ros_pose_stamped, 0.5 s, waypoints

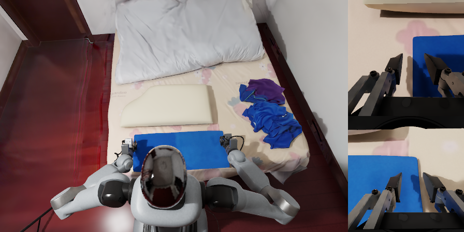R 474 -369 36, 74 8 -67, 10 -100 0, 39. L 408 306 37, 74 7 -67, 9 -100 0, 39. Camera -105 -41 1379, 48 3 -87, 5 -100 -1
right_pose: {position: {x: 0.4741, y: -0.3689, z: 0.0364}, orientation: {x: -0.912, y: -0.044, z: -0.407, w: 0.022}}
right_gripper: {position: 0.0388}
left_pose: {position: {x: 0.4084, y: 0.3057, z: 0.0371}, orientation: {x: -0.912, y: -0.042, z: -0.407, w: 0.019}}
left_gripper: {position: 0.0392}

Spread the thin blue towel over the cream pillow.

right_pose: {position: {x: 0.4919, y: -0.3690, z: 0.0360}, orientation: {x: -0.906, y: -0.045, z: -0.419, w: 0.019}}
right_gripper: {position: 0.0393}
left_pose: {position: {x: 0.4250, y: 0.3081, z: 0.0372}, orientation: {x: -0.905, y: -0.040, z: -0.423, w: 0.021}}
left_gripper: {position: 0.0393}
